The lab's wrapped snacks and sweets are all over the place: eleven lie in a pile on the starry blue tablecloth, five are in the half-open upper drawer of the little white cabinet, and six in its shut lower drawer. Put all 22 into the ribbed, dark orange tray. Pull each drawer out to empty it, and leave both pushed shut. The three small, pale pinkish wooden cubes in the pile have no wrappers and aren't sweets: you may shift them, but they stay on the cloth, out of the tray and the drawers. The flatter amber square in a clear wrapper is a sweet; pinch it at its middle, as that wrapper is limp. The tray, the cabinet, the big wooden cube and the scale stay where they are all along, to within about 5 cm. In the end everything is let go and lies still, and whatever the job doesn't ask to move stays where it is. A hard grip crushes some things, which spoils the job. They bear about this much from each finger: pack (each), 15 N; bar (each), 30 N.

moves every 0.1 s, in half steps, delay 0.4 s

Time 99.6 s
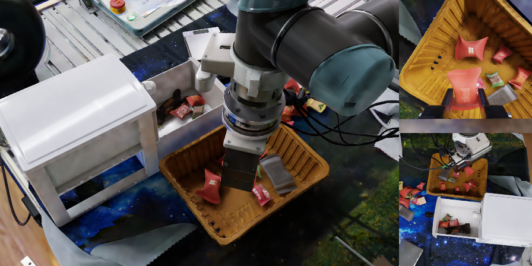C553 R521659347499600498472498404035

R500522502
R500512500
R502506500500500500514
R502504500500500500512
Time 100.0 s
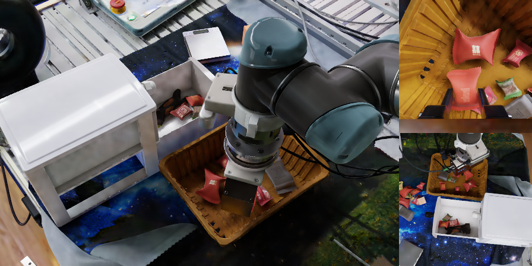C553 R522672345499600500469500405035

R502502500500500500509
hold
hold
hold
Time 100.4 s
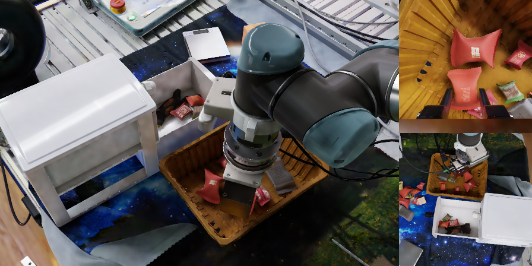C553 R522674346499600500468500405042

hold
hold
hold
hold
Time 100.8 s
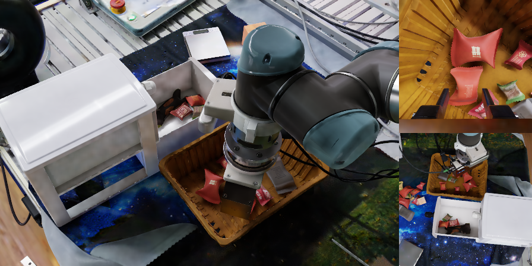C553 R522675346499600500468500405046

R498458500500506500500
R498420500500512500500
R494374513500542500500
R490340524500570500500
R475352572500614500495
R461374615500648500495
R444422666500666500493
R433464702500674500493
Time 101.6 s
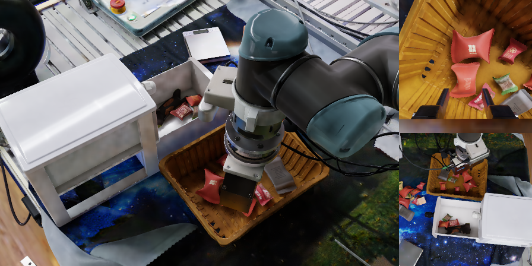C553 R522667346499600500462500407046

R429490713500674500493
R429504713500672500494
R429508713500670500500
R429508711500668500500
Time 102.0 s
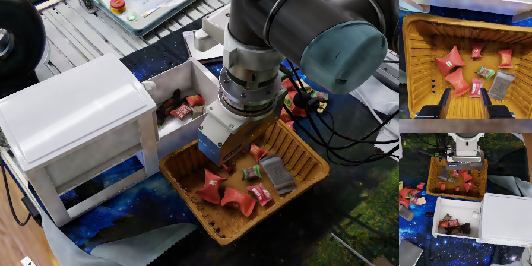C553 R518651358499600501419500441040

R432520705500662500500
R433530700500656500500
R448552653500628500500
R464568609500602500500
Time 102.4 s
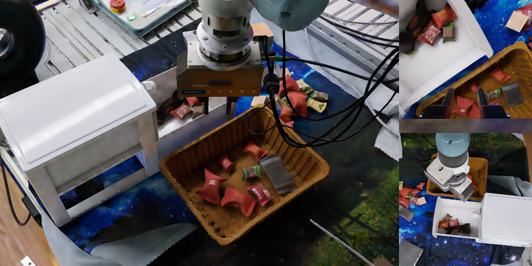C553 R510650380500600501400500500033

R481562559500566500500
R492550522500540500500
R497532505500520500500
R501522496500510500500
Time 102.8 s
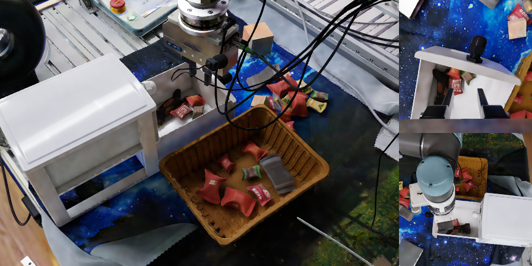C553 R501653406501600501426500567033

R501514496
R499510496
R498506498
hold
